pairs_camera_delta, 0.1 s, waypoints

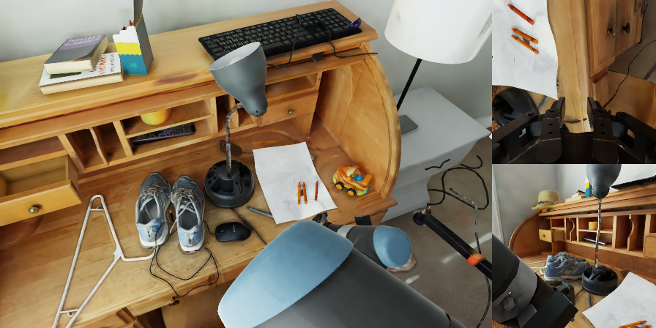R 180 201 867, -35 15 92, 20 98 -9, 28. Camera 876, 1 -65 -76

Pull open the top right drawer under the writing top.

position x=+80 y=+53 z=+84 rotation rx=+2.7 ry=+1.0 rz=-0.8 grip=-1
